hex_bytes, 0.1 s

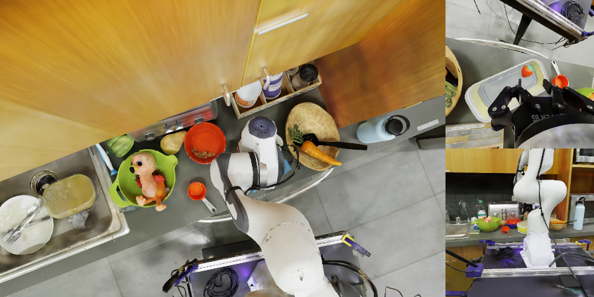R 66 1346 -19, -9 94 -32, -85 -24 -46, 61. Camera 1446, 0 100 4, 100 0 0

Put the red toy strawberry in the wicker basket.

8008008008008008004EC
